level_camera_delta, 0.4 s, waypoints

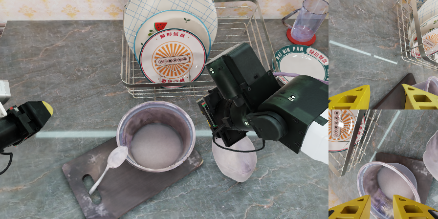R 86 514 308, -27 83 49, 47 56 -68, 21. L -273 574 346, 45 49 74, 72 -70 2, 30. Camera 707, 0 85 52, 100 0 0

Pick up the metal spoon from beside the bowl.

R463505467493498484499 L508482495499507487500
